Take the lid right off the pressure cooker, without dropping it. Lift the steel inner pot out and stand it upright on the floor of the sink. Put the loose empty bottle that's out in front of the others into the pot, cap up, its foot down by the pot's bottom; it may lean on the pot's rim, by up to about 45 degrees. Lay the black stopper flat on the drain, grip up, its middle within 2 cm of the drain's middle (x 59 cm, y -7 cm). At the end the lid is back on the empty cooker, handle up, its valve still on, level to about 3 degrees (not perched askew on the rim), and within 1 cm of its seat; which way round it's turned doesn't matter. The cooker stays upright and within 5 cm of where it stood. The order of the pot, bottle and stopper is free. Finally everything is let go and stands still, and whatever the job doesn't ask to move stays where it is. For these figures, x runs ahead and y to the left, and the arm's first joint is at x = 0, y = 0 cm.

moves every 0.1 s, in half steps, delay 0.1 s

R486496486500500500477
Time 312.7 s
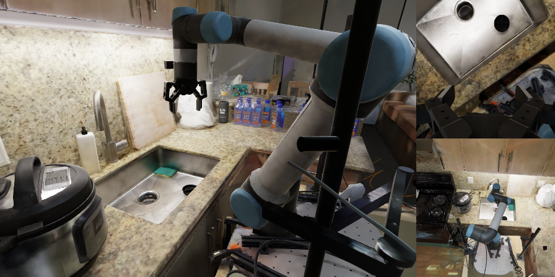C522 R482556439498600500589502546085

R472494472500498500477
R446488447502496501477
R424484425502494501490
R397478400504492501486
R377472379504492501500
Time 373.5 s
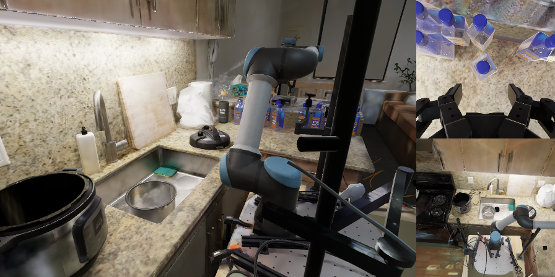C522 R615569600506598519596500472065

R507584559
R506586552
R503582542
R500574528
R500568517
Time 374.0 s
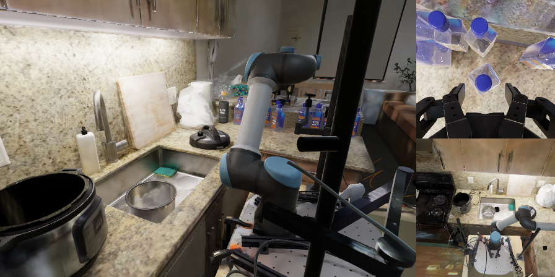C522 R617580607506598519596500472057

R498552510
R496536505
R497522503
R496514500
R496508500
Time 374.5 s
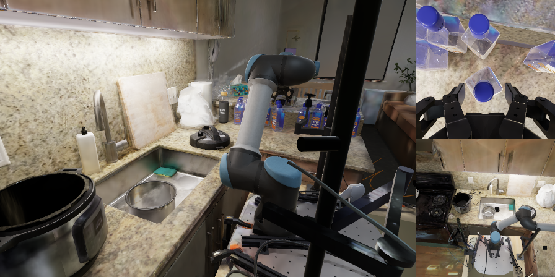C522 R617587609506598520596500472057

R496506500
R496504500
R497502501
hold
hold
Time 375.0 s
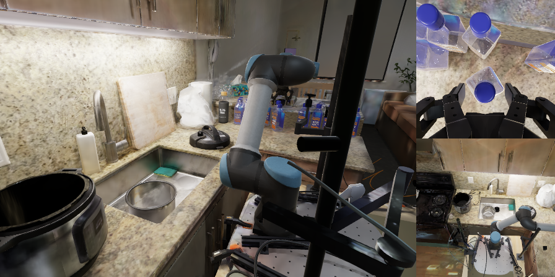C522 R617588609506598519596500472057

hold
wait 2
R500498500500500500460
R500498500500500500460
R500498500500500500460
hold
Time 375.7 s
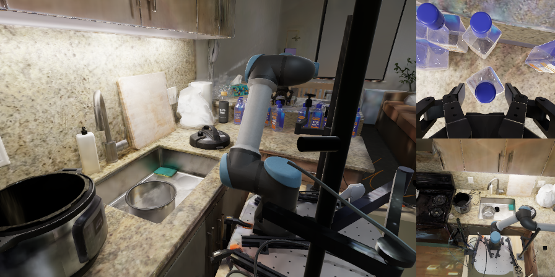C522 R616588609506598519596500472052

R500498500502500501460
R500500500502500501467
R500500500500500500472
R500500500500500500473
R501500498500500500473
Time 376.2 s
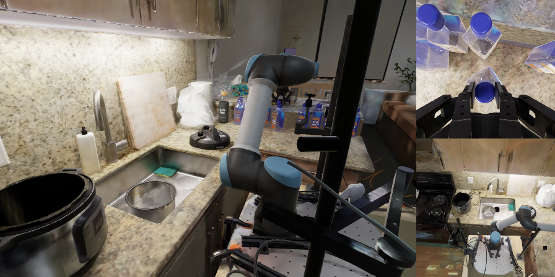C522 R616588609506598520596500472027

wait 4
R499474497
R498448495
R483422478500498500490
R470402462500494500490
R439394429501490498490
R414390400503486499490
R390392376503482499490
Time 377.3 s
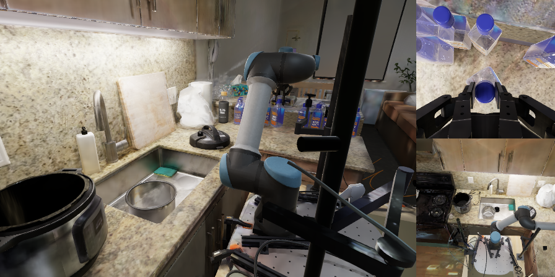C522 R613578605505598519597500474027

R373396356502478501490
R362404348502474501490
R356412341502472501490
R348424338500470500490
R345432337500468500490
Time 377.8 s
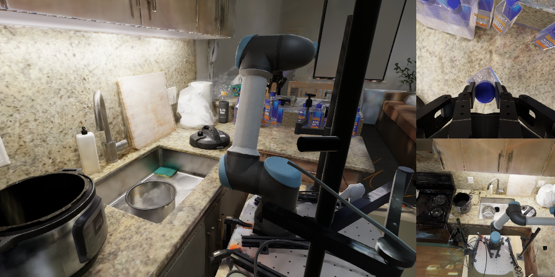C522 R595564584503598520599500485027

R341444335500464500490
R339454334500460500490
R336466336500458500490
R335476335502456501490
R332486336502454501490
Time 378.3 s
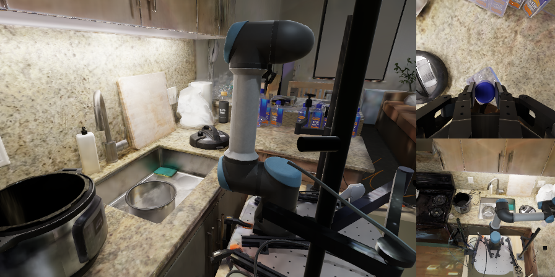C522 R571556560499598520600500504027

R331494338502452501490
R331498338500450500490
R331500338500450500490
R331502338500450500490
R329502337500450500490
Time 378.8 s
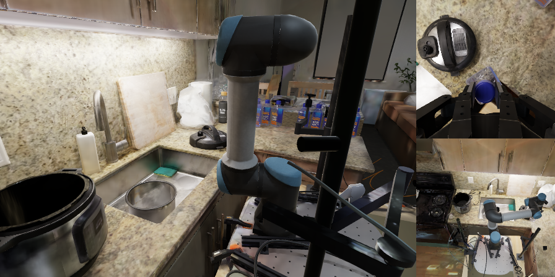C522 R546555536494598519596500528027

R329502337502450501490
R331502338502450501490
R331502338502450501490
R331504338500450500490
R332504336500450500490
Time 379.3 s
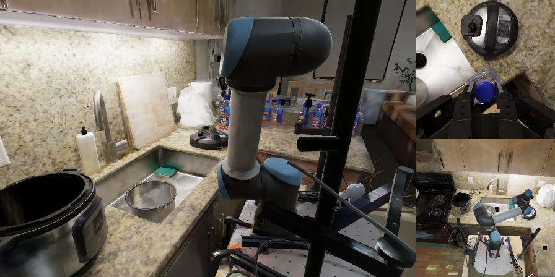C522 R520555512489598517585500552027

R332504336500450500490
R334502337500450500490
R334502337500450500490
R336506337500450500490
R336512336500452500490
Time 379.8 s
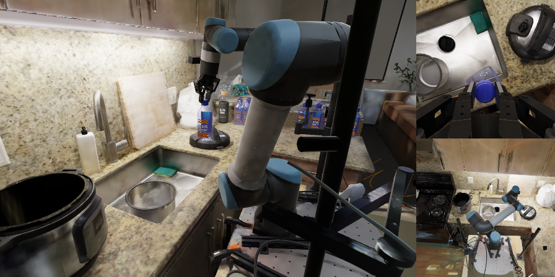C522 R495556488485598514569500572027

R338524336500454500490
R340536337500458500490
R346556339500462500490
R349572341500466500490
R357590344502470501490
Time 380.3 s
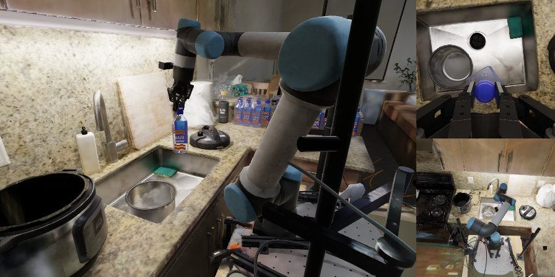C522 R470560464482598510550501586027

R362604348502474501490
R379628363502478501490
R394646380500482500490
R425666411500488500490
R449680439500492500490
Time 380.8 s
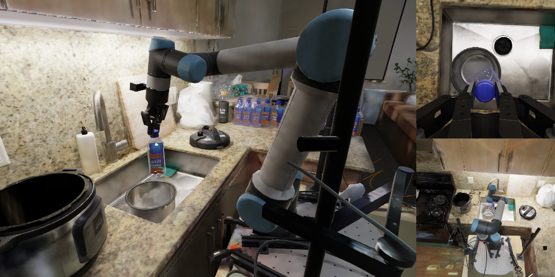C522 R450577443481598508539500592027

R471688463
R486694480
R495680490
R500668494
R501636496
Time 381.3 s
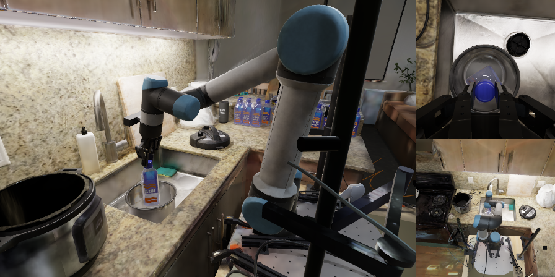C522 R445604437480598507536500593027

R501610496
R501586496
R501572498
R501550498
R501534498
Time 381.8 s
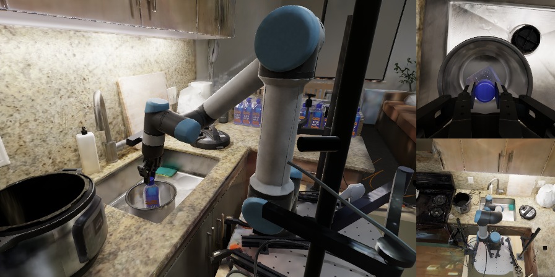C522 R445621437480598507536500593027

R501520498
R500510500
R500506500
hold
hold
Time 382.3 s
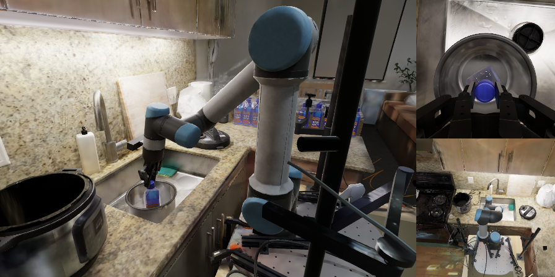C522 R445624437480598507536500593027

hold
hold
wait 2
R500498500500500500534
R500498500500500500534
R500498500500500500534
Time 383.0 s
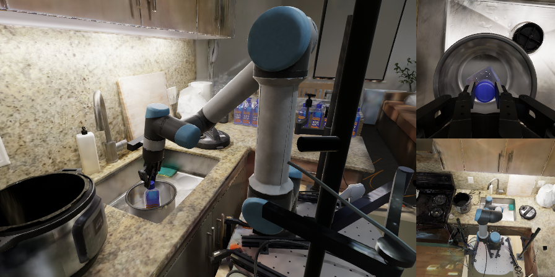C522 R446624437481598507536500593027

R500498500500500500534
R500472500500500500533
R500446500500500500517
R508420518
R518400537
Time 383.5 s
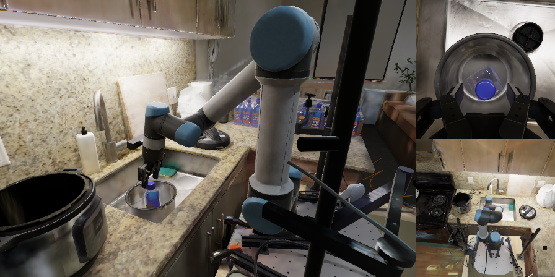C522 R446622437481598507536500593061

R540406580
R561416618
R578428648
R591438668
R598442680
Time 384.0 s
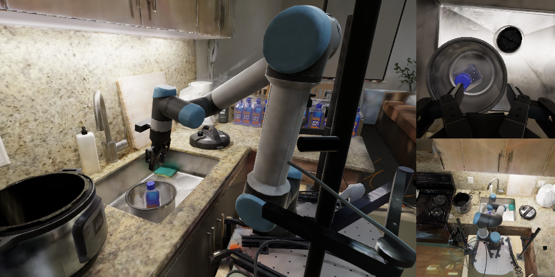C522 R452610449481598507536500593061

R600446685
R601446687
R602446690
R602446690
R604446691
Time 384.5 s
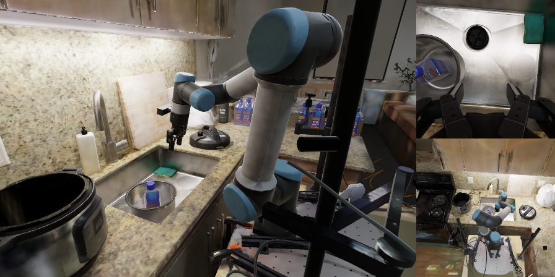C522 R467602477481598507536500593061

R604450691500504500500
R603454692498506499500
R603460694497518497500
R600464695496528494500
R597472698493546491500
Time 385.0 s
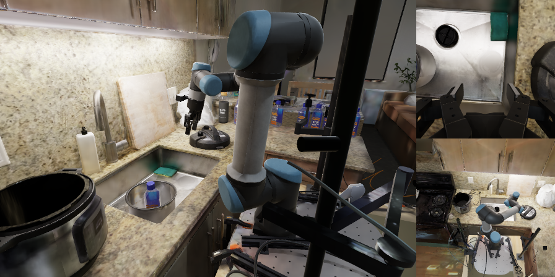C522 R481595502482598507538500593061

R593480701490558487500
R591488703485574483500
R588496704483586483500
R580500688483588483500
R573504672483586483500
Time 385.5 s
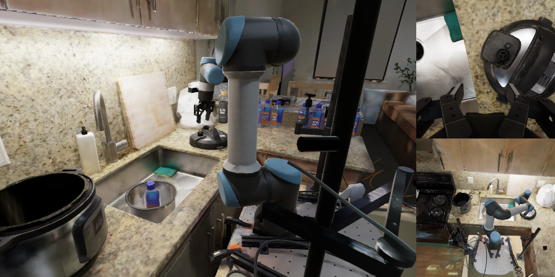C522 R496592535491599505566502575061

R560504639487572484500
R547504611490558487500
R531504574493540491500
R521502547496524494500
R511502526497514497500
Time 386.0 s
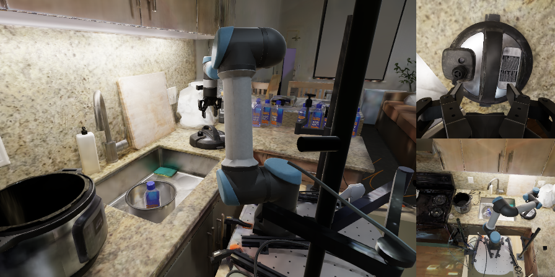C522 R504592555499600500588500548061

R508502514498506499500
R505502508
R504500506
R502500505
hold
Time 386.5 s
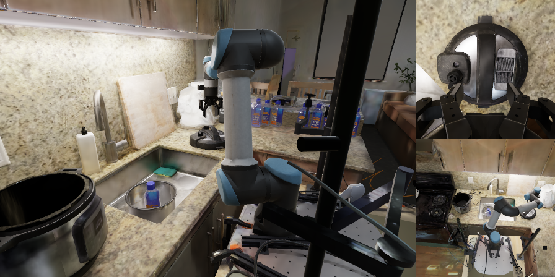C522 R505593557500600499590500544061

hold
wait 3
R499520497
R496538499
R496556499
R496568499
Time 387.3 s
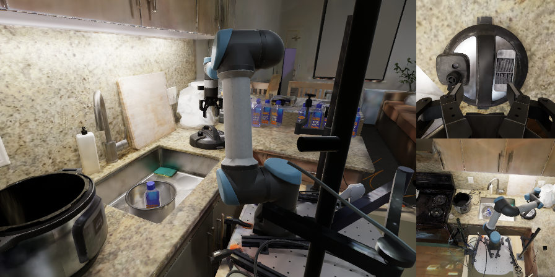C522 R505593557500600500590500544061

R497568497
R497566497
R497560497
R497558497
R497544497
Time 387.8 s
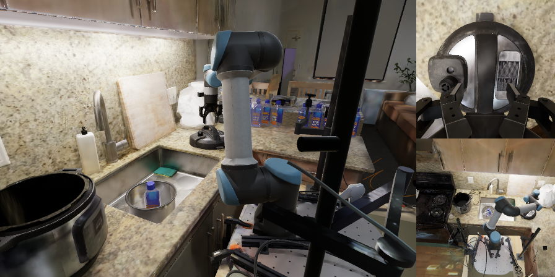C522 R505602558500600500590500544061

R497530497
R500518496
R500512496
R500508496
R499506497
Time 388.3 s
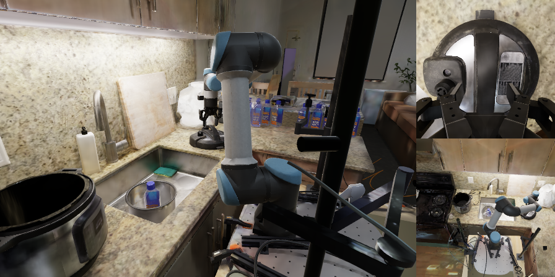C522 R505607558500600500590500544061

R499504497
hold
hold
hold
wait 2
R500500500500500500460
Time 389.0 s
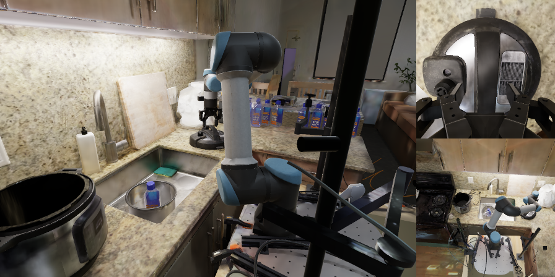C522 R505608557500600499590500544061

R500500500500500500460
R500500500500500500460
hold
R500500500500500500460
R500500500500500500463
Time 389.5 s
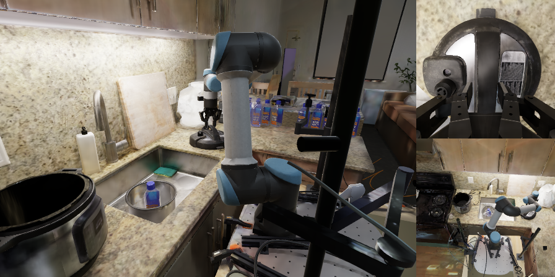C522 R505608557500600499590500544032

R500494500500500500472
R500494500500500500472
R500494500500500500472
R500494500
R502494501
R502494501
R502494501
R500470500
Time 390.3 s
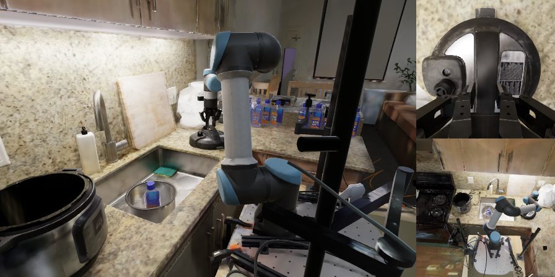C522 R505608557500600499590500544028

R499444497
R492420477
R484404459
R468398417
R454398381
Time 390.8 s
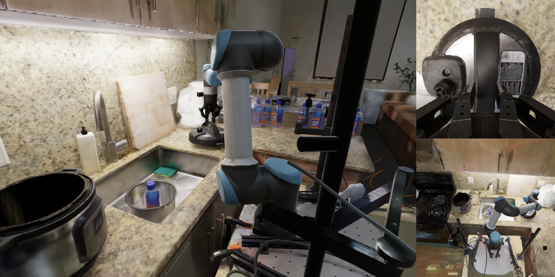C522 R504600554500600499590500544028

R441400348
R434402326
R429406312502498501490
R427408306502496501490
R427412302502492501490
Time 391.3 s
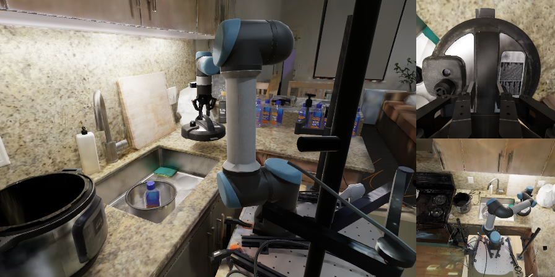C522 R495585533500600499590500544028

R425416301500490500490
R424420299500488500490
R424422299500484500490
R422426298500482500490
R422428298500478500490
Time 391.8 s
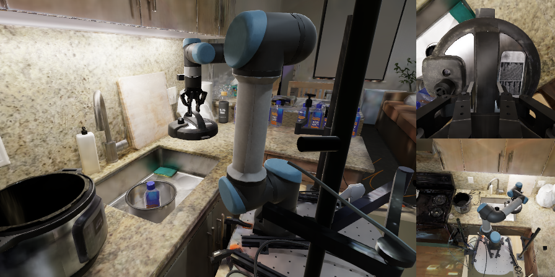C522 R485573506500600499588500548028

R420432297500476500490
R421434295500472500490
R421436295500470500490
R420436297502470501490
R418438297502470501490
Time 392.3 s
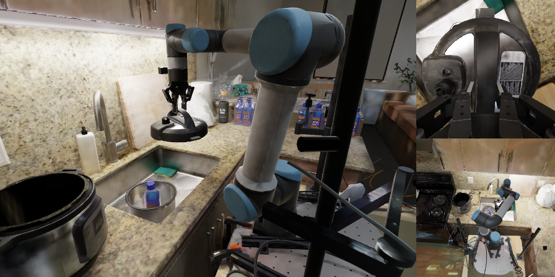C522 R471562473501600499580500560028

R416440298502472501490
R414446297502474501490
R412450296502476501490
R410456296500478500490
R408464295500482500490
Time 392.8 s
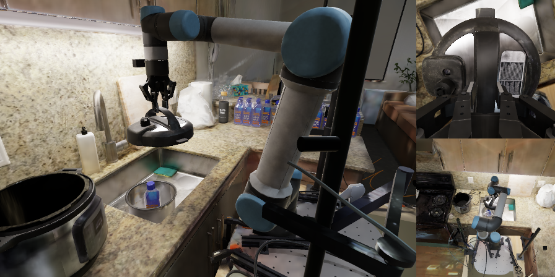C522 R458553442500600500570500571028

R404472295500484500490
R402480294500488500490
R399488296500492500490
R397494295
R397498295
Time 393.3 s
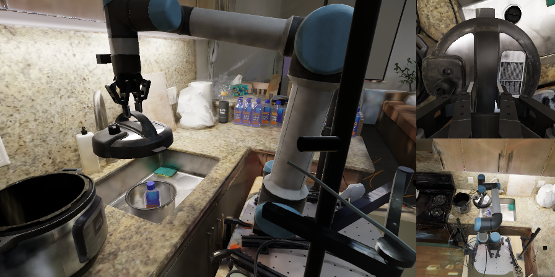C522 R445549415501600500565500576028

R397502297
R403504312
R411506326
R428506360
R442506390
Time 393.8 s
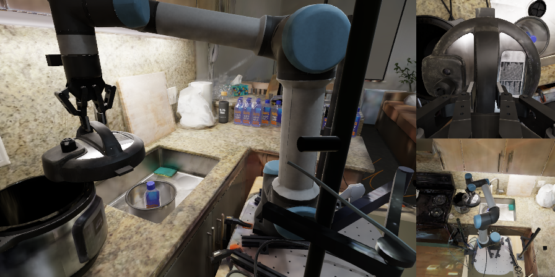C522 R429549383501600500564500577028

R462504427
R476504456
R486504475
R492502488
R494502493
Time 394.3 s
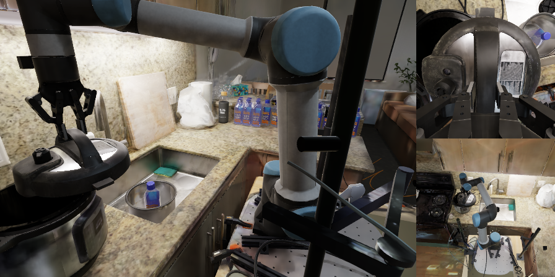C522 R424549372501600500564500577028

R495502496
R497502497
hold
hold
hold
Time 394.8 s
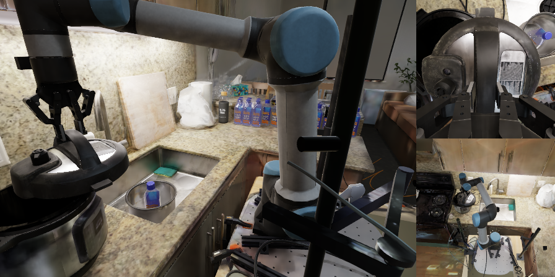C522 R423549371501600500564500577028

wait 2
R482504491
R465506480
R442510467
R426514454
R415516448
R408518443
R415518448
